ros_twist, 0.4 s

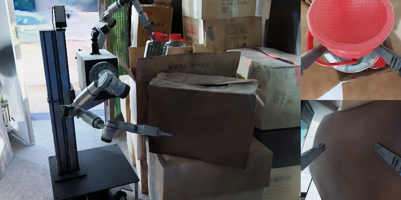R 251 -406 696, 93 0 -37, -14 93 -35, 92. L 452 221 1111, 42 -19 -89, -43 -90 -1, 87. Camera -349 -1654 1395, 36 87 -34, 92 -38 0

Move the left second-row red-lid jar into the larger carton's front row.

right_twist: {linear: {x: 0.000, y: 0.000, z: 0.000}, angular: {x: 0.00, y: 0.00, z: 0.00}}
right_gripper: {position: 0.092}
left_twist: {linear: {x: -0.152, y: 0.030, z: -0.001}, angular: {x: -0.02, y: 0.01, z: 0.08}}
left_gripper: {position: 0.048}
